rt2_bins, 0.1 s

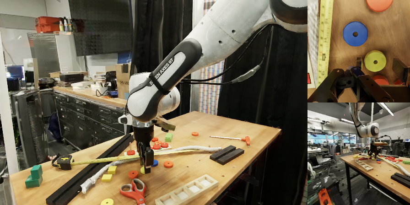R 596 79 21, -2 0 -100, -92 40 1, 50. Camera 122 471 407, 71 -67 -22, -69 -72 -3

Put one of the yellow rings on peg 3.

0 128 128 128 128 128 128 99
